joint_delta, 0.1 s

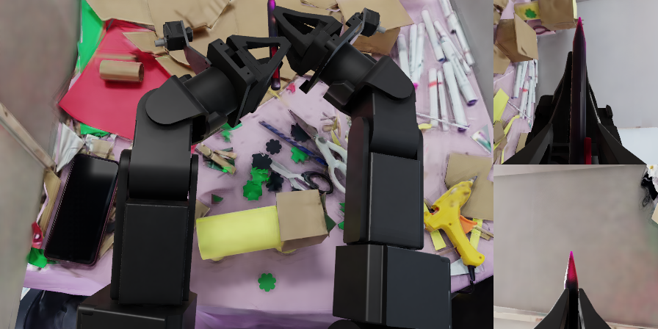R joints -45 -13 -18 -55 -78 -7 56, 671 -21 237, 64 76 14, 1 18 -98, 7. L joints 36 11 -3 79 72 26 -49, 611 -16 236, 65 -75 -12, 1 -15 99, 35. Camera 288 38 657, 38 -3 -92, -1 -100 3

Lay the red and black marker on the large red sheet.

R500500500500500500500498 L503487487501505498504494
